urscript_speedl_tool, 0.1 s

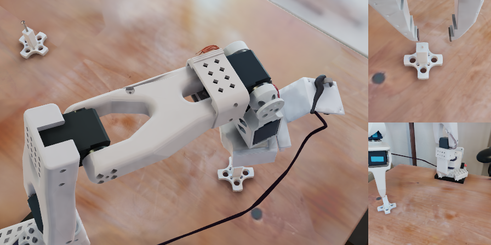R 62 489 220, 6 100 3, -11 -2 99, 24. Camera 553, 0 89 45, 100 0 0

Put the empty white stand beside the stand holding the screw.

speedl(in_tool([-0.006, -0.026, 0.061, -0.02, -0.08, 0.13]), a=5)
rq_move(202)
